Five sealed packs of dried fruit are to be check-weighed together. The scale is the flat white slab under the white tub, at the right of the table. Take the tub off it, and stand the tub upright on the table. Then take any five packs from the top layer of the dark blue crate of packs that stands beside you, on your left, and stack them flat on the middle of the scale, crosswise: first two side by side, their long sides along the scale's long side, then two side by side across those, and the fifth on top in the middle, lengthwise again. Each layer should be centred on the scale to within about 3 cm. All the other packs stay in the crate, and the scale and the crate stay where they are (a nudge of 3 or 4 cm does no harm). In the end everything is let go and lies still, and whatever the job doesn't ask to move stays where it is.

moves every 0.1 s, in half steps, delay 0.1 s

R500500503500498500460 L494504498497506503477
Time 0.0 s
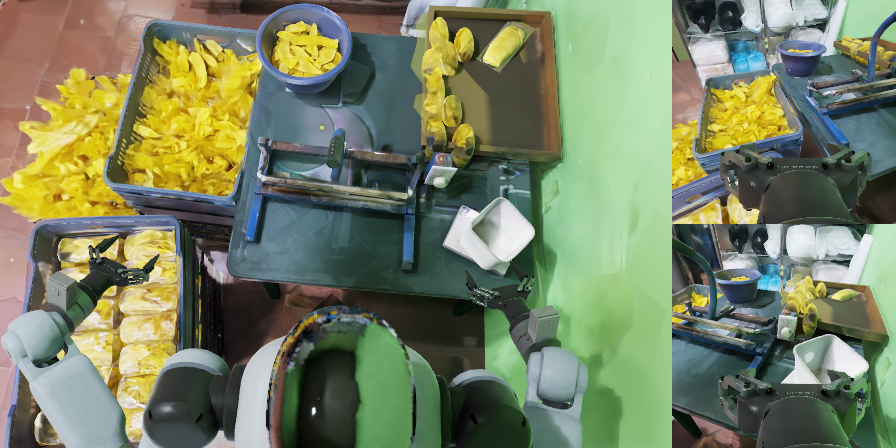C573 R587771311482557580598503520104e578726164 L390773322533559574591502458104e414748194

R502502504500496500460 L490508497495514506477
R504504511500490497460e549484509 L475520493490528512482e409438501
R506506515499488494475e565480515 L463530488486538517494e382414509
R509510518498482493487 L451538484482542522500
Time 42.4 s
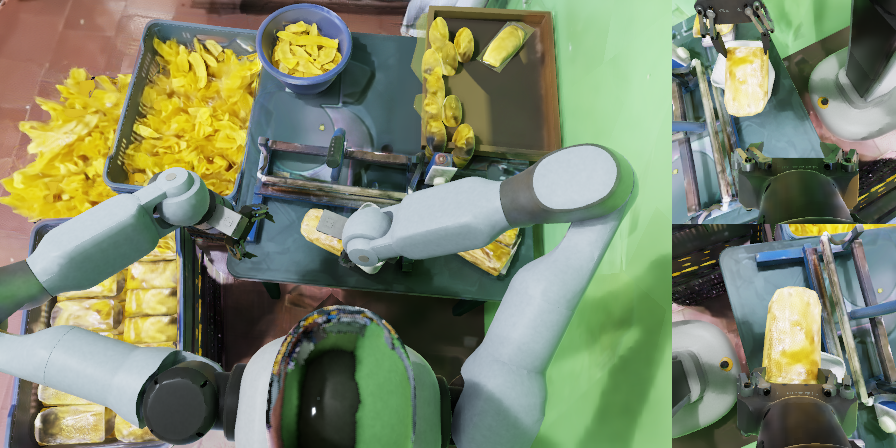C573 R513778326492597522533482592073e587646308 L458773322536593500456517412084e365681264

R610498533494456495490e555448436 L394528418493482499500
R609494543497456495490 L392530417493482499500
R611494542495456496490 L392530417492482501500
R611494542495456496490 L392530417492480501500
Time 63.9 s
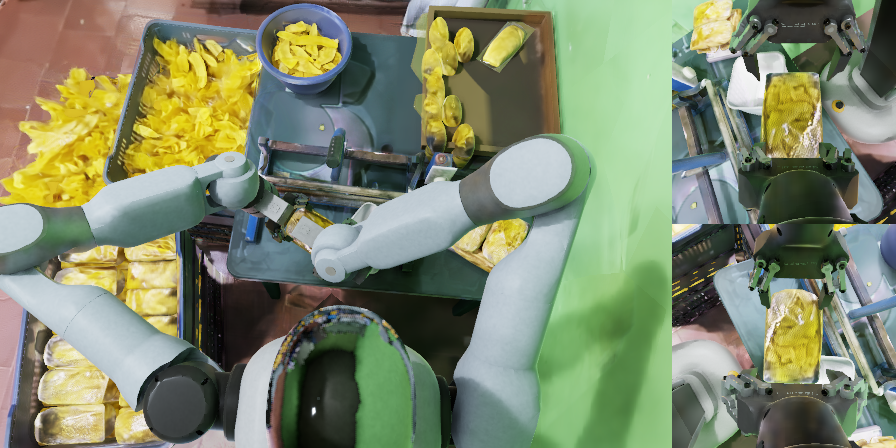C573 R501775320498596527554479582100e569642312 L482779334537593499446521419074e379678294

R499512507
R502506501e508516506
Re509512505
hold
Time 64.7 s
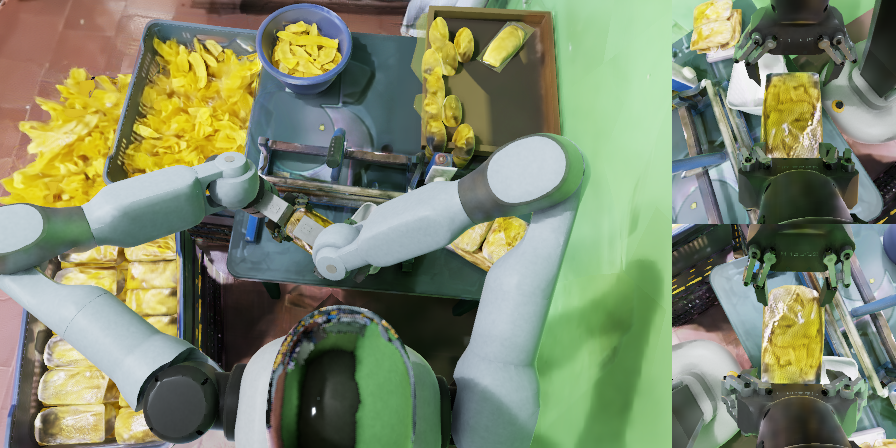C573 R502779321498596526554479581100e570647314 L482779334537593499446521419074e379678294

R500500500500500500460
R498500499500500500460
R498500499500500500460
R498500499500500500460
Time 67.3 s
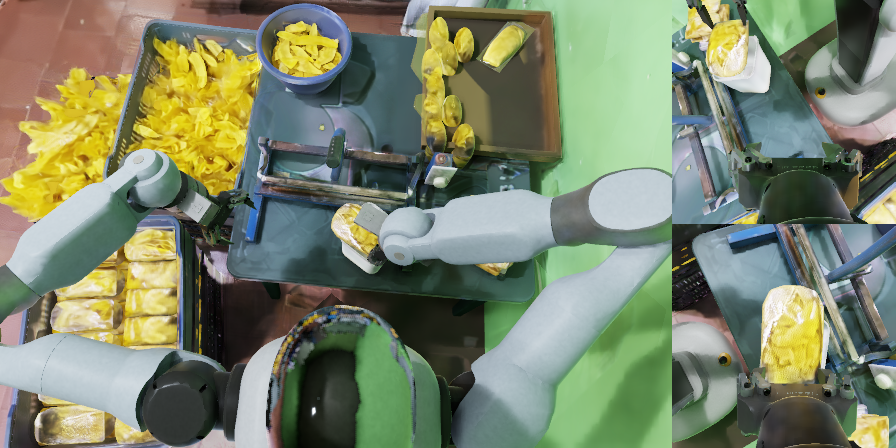C573 R532778325494598521552485584073e604646297 L449768330537593499446521419090e364680262

R641492514494500501490 L481500498
R641494517493502502490 L492502501
R638494517493502502490
R640494522494502501490e532478420
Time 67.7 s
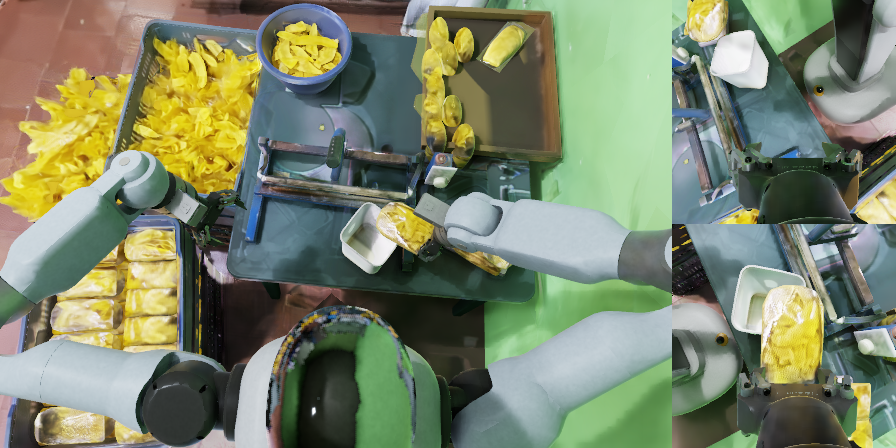C573 R559777326492599515550491586073e620643277 L445767330537593499446521419090e363681259

R640492522496500502490e514470436
R644492523496500502490
R644498523496502502490
R644504523496502499490e508498478
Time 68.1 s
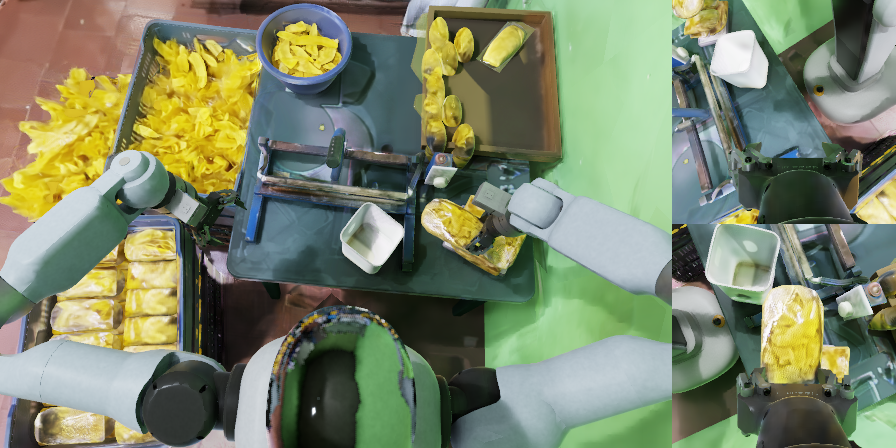C573 R586777329490599510549496587073e625641265 L445768330537593499446521419090e363681259

R637524522494502501490e511518499
R633544521494500501490
R586570511
R543586504e520564526
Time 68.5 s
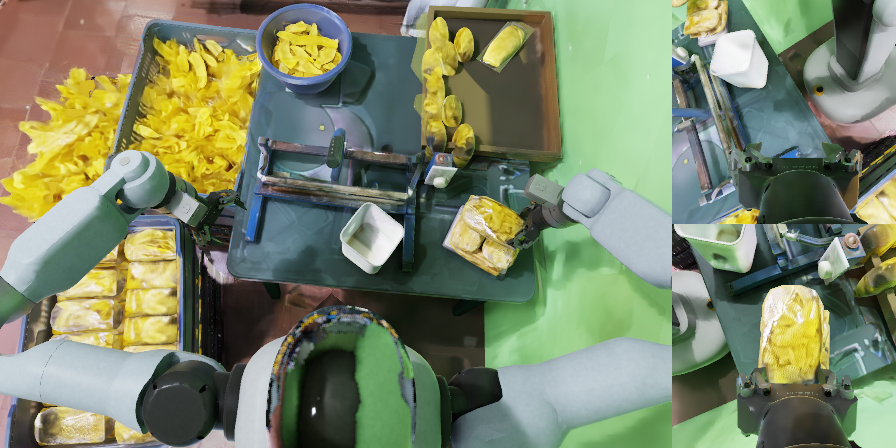C573 R610783333489599507548500588073e627645264 L445768330537593499446521419090e364681259

R506568499e517554517
R503544500
R502516507
R502504504
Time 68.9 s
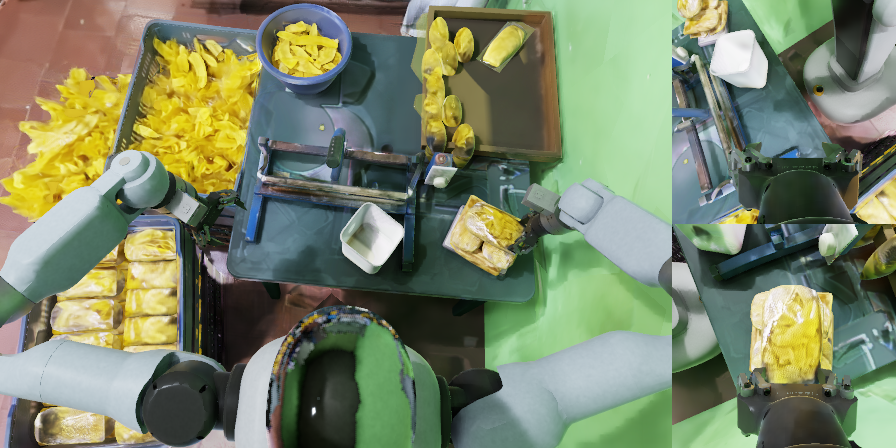C573 R613795332489599506548500588073e629653268 L445768330537593499446521419090e364681259

R502498504
R500498503
R500498503
R500498503
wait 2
R500502503
R500508503
R500512500
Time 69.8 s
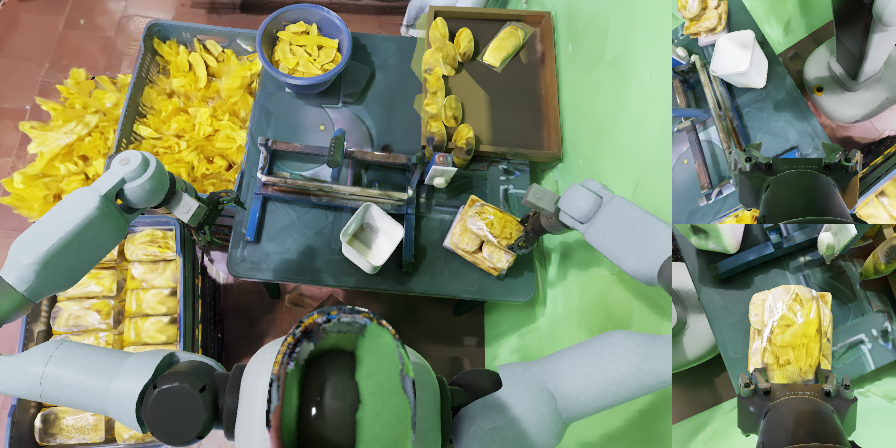C573 R613796333489599506548500588073e629653269 L445768330537593499446521419090e364681259

R500514497
R500514500
R500512500
R501508498
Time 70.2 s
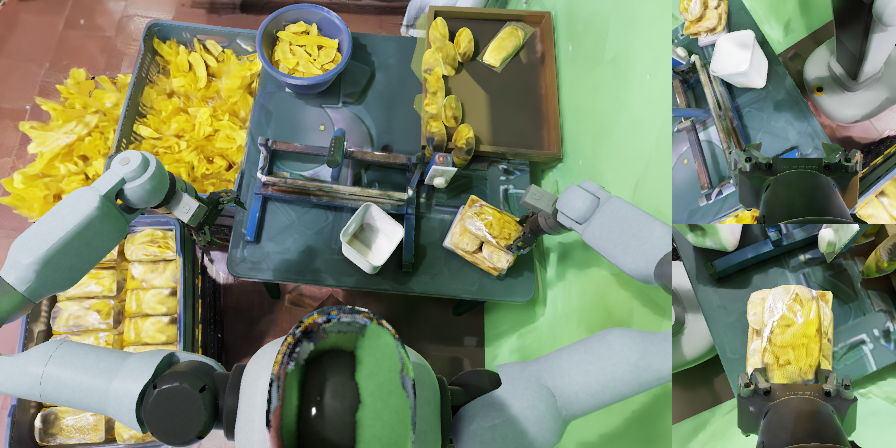C573 R613798333489599506548500588073e629655270 L445768330537593499446521419090e364681259

R500504497
hold
hold
R498502499499502502528
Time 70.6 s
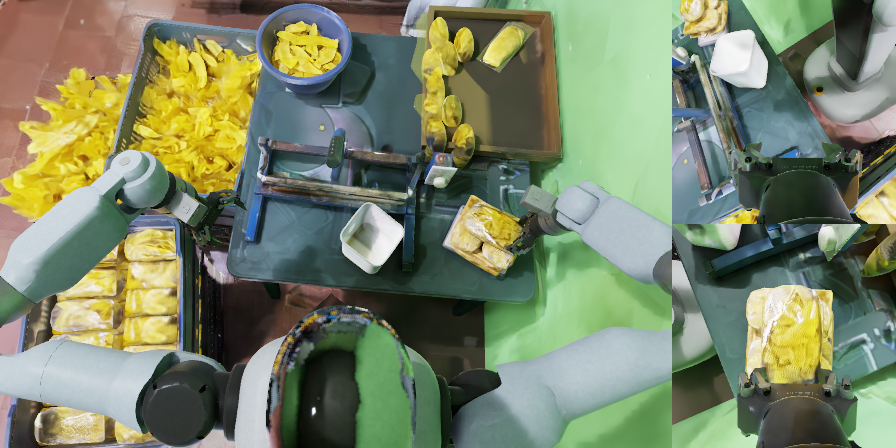C573 R614798333489599506548500588073e629655270 L445768330537593499446521419090e364681259

R498502499499502502528
R501500498498500499524
R500500497498500499508
hold
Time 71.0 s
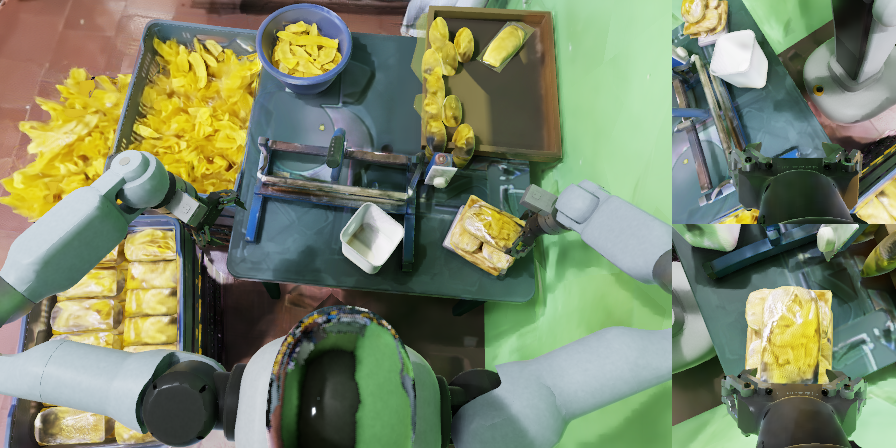C573 R613798333489599506549500587099e629655270 L445768330537593499446521419090e364681259

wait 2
R503482497
R503464497
R483428496
R459404487
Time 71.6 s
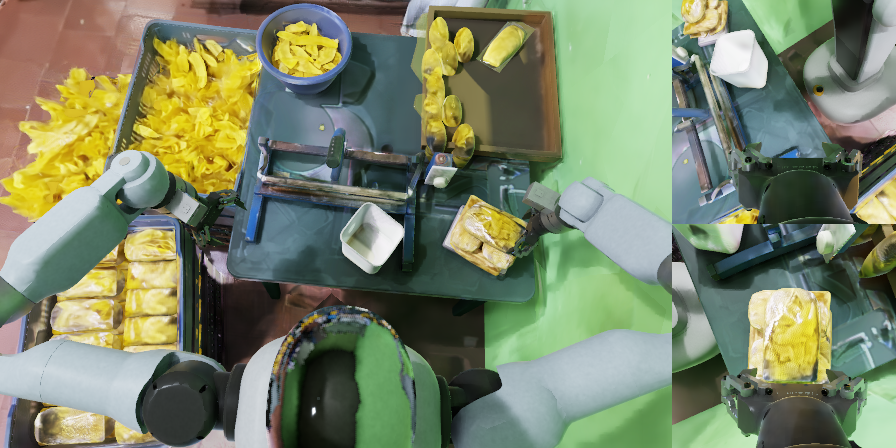C573 R613793332489599505549501587099e629652268 L445768330537593499446521419090e364681259

R433414487e504466444
R422436485e500476462
R435462485
R458472494
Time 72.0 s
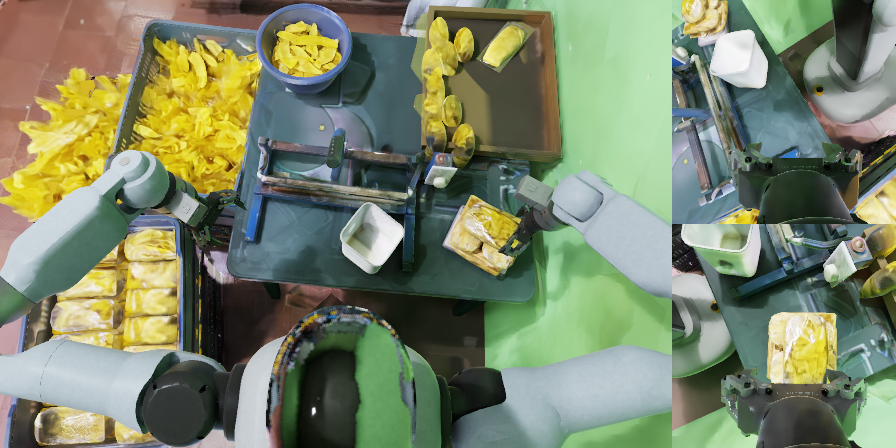C573 R602779329489599505549501587099e629646259 L445768330537593499446521419090e364681259

R486488499
R494494501e492486504
Re492488506
hold
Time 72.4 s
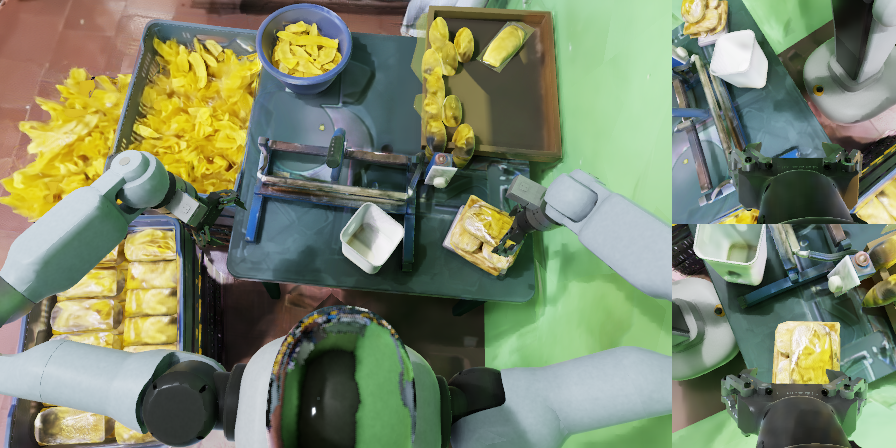C573 R598776329489599506549501587099e629644259 L445768330537593499446521419090e364681259

hold
hold
hold
hold
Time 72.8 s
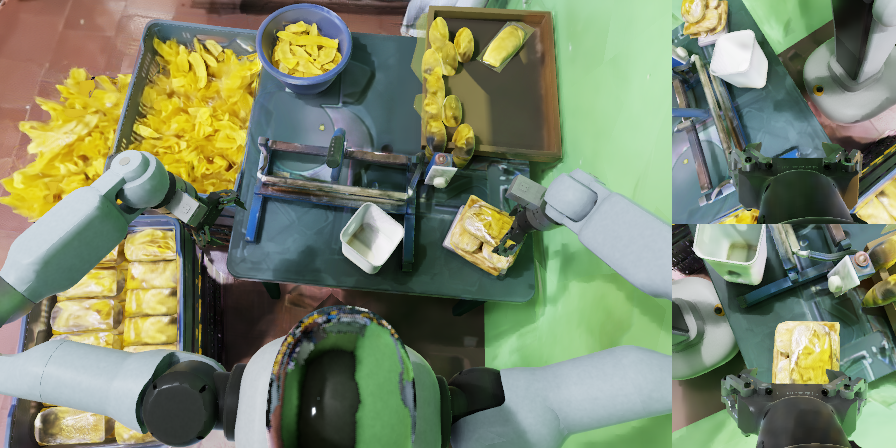C573 R598776329489599506549500587099e628643259 L445768330537593499446521419090e364681259

hold
hold
hold
hold
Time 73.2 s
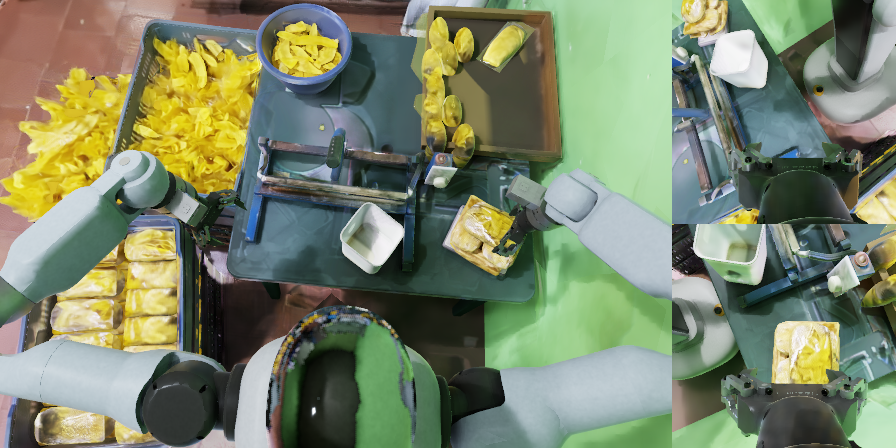C573 R598776329489599506549500587099e628643259 L445768330537593499446521419090e364681259

hold
hold
hold
hold
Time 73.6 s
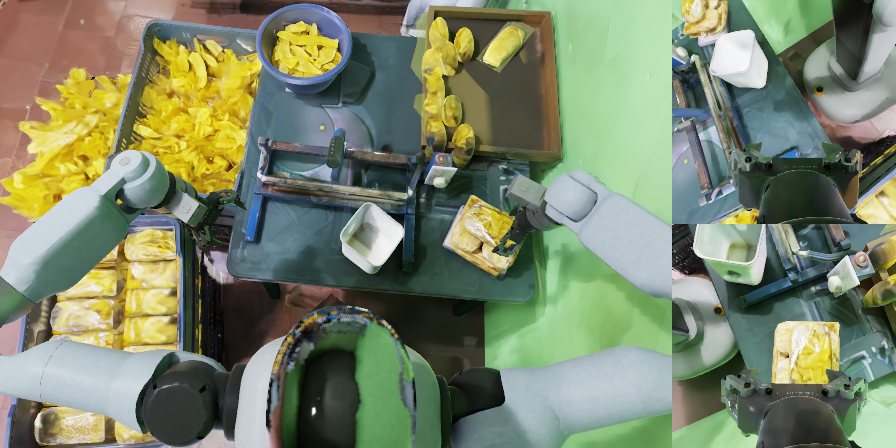C573 R598776329489599506549500587099e628643259 L445768330537593499446521419090e364681259

done
